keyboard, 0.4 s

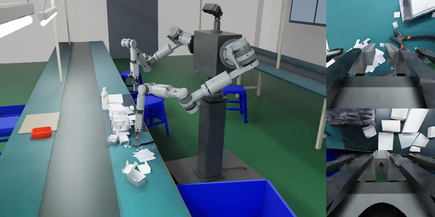R -212 668 2260, 2 100 -1, -35 2 94, 0. L -159 854 1730, -10 99 3, 8 -2 100, 22. Camera 915, 0 34 94, 100 0 0

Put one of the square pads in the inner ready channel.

L> a9 f3 w9 e1 j1 z2
